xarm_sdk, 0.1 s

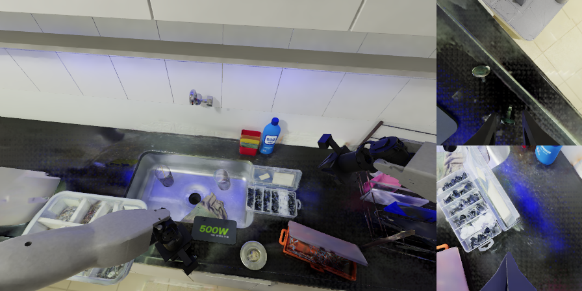R 515 -275 210, 31 38 -87, 76 -65 -1, 0. L 307 187 21, -13 -11 -99, -65 76 0, 24. Base. Head 0 54. Camera 160 59 820, 59 0 -80, 0 -100 0
right.set_servo_cartesian([514.7, -275.2, 209.6, -179.4, -29.2, 49.4])
right.set_gripper_position(0)
left.set_servo_cartesian([306.7, 186.9, 20.9, -179.8, -9.8, -139.4])
left.set_gripper_position(231)
base.move(0.0, 0.0, 0.0)
head.move(0.0, 53.7)

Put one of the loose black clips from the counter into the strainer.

left.set_servo_cartesian([307.0, 182.9, 20.7, -179.7, -9.9, -139.6])
left.set_gripper_position(234)
